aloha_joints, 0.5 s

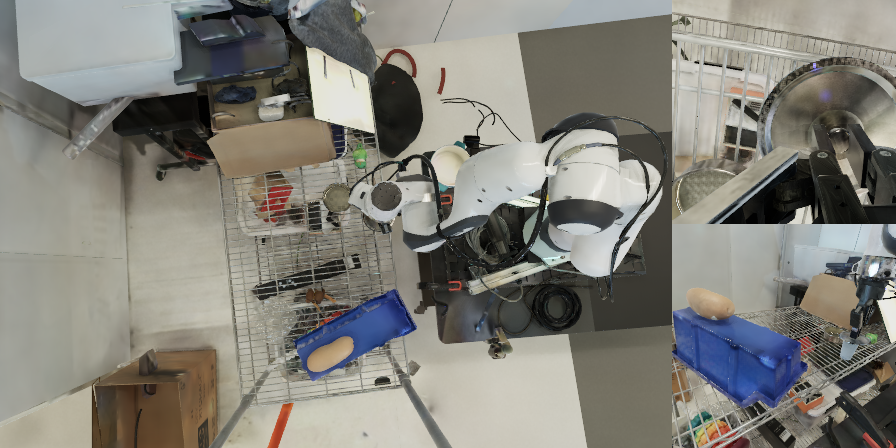R joints -28 23 17 -134 -15 154 -14, 498 -79 96, -3 1 -100, -27 96 2, 17. Camera 633 78 1524, 0 -9 -100, -100 4 0
[-0.493, 0.406, 0.304, -2.332, -0.259, 2.681, -0.245, 0.19]

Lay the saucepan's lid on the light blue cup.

[-0.476, 0.426, 0.282, -2.337, -0.296, 2.740, -0.204, 0.00]
